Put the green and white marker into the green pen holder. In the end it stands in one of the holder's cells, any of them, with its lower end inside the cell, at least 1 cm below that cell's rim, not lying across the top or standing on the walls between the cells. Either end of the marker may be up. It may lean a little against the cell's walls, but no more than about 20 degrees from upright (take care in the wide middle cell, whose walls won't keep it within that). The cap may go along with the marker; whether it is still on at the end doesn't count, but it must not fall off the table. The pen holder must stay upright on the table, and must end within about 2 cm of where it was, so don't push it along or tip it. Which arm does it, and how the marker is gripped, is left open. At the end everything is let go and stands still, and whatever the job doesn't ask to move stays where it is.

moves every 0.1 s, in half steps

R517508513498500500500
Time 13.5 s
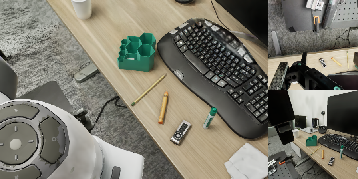C559 R482641288506598519448487584088e362554258

R532514528494500502500
R571534561492500503493
R605548588490502505493
R633562608488502507491
R651570615487502509500
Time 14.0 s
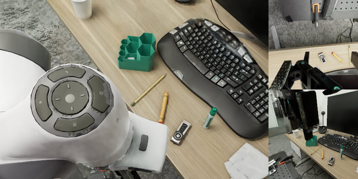C559 R494647300507598516447490584079e378547262

R661578616485502511494
R665582618485504511500
R667584618485504509494
R667586620484504507500
R667588620486504507493
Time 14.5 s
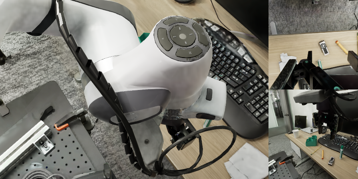C559 R519660321503600509446494584070e416542282

R668590622486504505500
R665594620488504505500
R663598620488504505500
R647594609490504505500
R632590598490504507500
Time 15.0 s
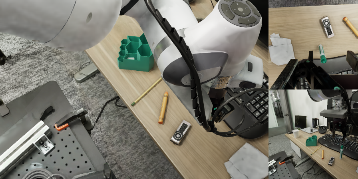C559 R543674340502600503446499584067e442553303

R602572577494504506500
R579554558496504504500
R551528536
R532510522
R517496513502504504500
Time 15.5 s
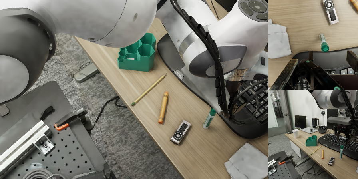C559 R556686350502600499446502584067e454566313

R511492507502504504500
R506492506502504504500
R504496504502504504500
R504498504
R504500504
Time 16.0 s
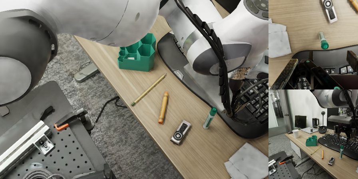C559 R556684350500600500447500585067e455567313

R502502504
R500502504
hold
hold
hold
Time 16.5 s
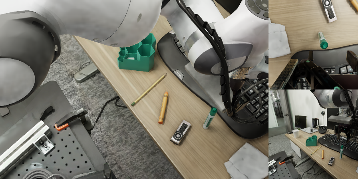C559 R557685351500600500447500585067e455568313

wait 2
R497510492500500500493
R497522486500500500493
R497550482500500500489
R495572482500500500495
R497578488500498498490
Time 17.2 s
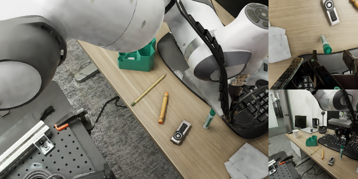C559 R556691349498600499449500586054e457569314

R498576494502498496495
R500556500502496496489
R500538500502496496494
R502518500502496496495
R504506500504496496500
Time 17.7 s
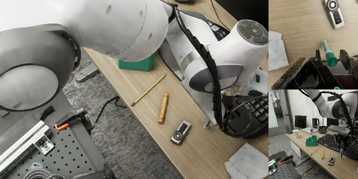C559 R556700348498600499449500586043e460573315

R504502500504496496500
R504502500502496496500
R502502500502496496500
R502502500502496496500
hold
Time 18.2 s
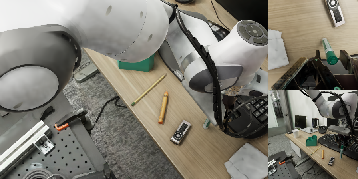C559 R556700349499600500449500586043e460574315

R498502498
R496502498
R496498498
R496498498500498500460
R496496500500498500460
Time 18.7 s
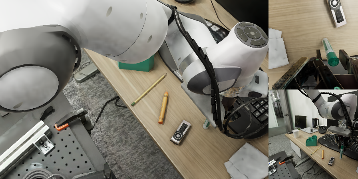C559 R556701348500600500448500585035e460573315

R498496500500500500460
R498494500500500500469
R498494500500500500479
R498494500500500500481
R498496500500500500481
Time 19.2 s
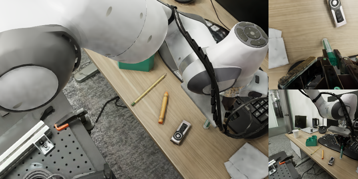C559 R556700348500600500447500585018e460573315

R498496500500500500481
R496498498
hold
hold
hold
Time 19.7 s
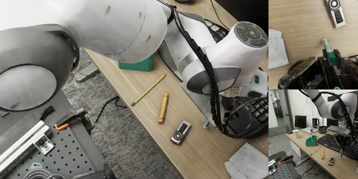C559 R556700348500600500448500585018e459573315

R500486500
R502474502
R495440508
R487414513
R459394541
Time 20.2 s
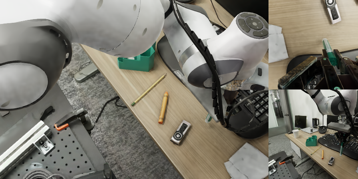C559 R556692351501600502447499585018e456569314

R435384565
R411400591494504502490
R398418604492504503490
R390444611492506503490
R390462611492506501490
